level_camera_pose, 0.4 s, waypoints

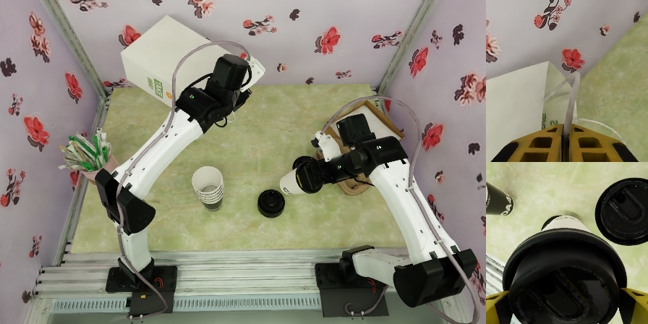R 189 738 390, -44 87 22, 85 32 42, 74. L -26 599 613, 14 47 87, 69 59 -43, 3. Camera 965, 0 86 51, 100 0 0
R547684348456587522585532542074 L494650403514547587569559457003

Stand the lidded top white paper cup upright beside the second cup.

R552688342470595510588524541070 L494650403514547587569559457000
